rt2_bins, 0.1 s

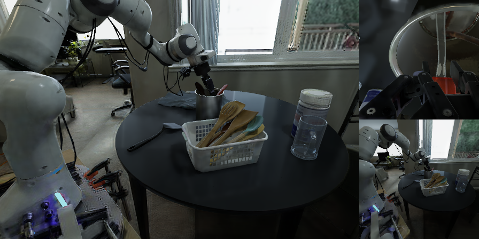R 756 28 149, 21 -35 -91, 61 78 -15, 34. Camera -1 -569 499, 59 67 -46, 74 -68 -3

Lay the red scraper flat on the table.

0 129 127 126 128 128 127 156
